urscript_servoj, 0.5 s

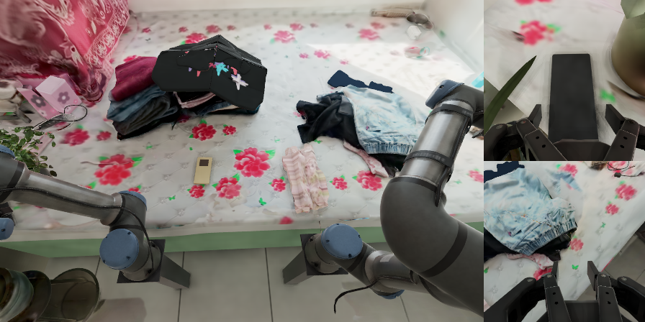R joints -131 -79 -98 -68 89 2, 297 -811 401, 31 -30 -90, -70 -72 0, 43. L joints 7 -121 -113 -16 61 53, 188 1017 22, 45 35 -82, 61 -79 0, 88. Camera -186 -26 992, 55 -2 -84, -4 -100 0
servoj([-2.2859, -1.3849, -1.7067, -1.1823, 1.5541, 0.0389]) # right
rq_move(129) # right
servoj([0.1155, -2.1152, -1.9719, -0.2736, 1.0608, 0.9179]) # left
rq_move(0) # left

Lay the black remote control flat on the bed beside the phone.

servoj([0.1166, -2.1410, -1.9750, -0.2441, 1.0601, 0.9184]) # left
